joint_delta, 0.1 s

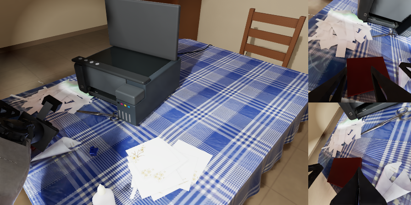R joints -3 -39 58 122 -67 -19 -31, 339 62 60, 51 63 -59, 42 -78 -47, 0. L joints -49 27 -12 -136 42 15 -38, 285 204 73, 79 2 -62, 22 -94 24, 55. Camera 225 -521 504, 57 59 -57, 72 -70 0

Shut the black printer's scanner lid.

L528540540484525525546458
